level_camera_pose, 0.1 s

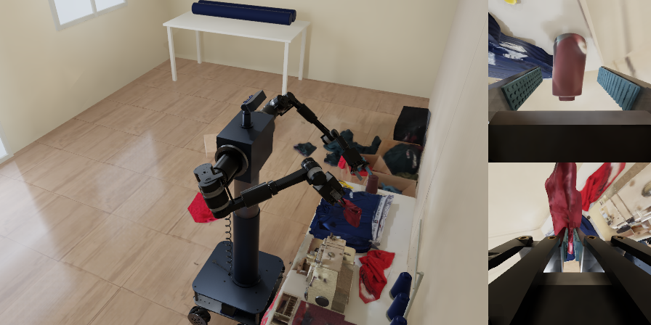R 433 1166 1361, 53 80 28, -70 60 -38, 9. L 759 1491 1979, 49 51 -70, 82 0 57, 82. Camera 1574, 0 57 82, 100 0 0
R608791590553580528430560462009 L690873745549551430582500557082

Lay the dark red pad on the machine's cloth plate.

R616790604557577529432564465000 L690873745549551429582500557084
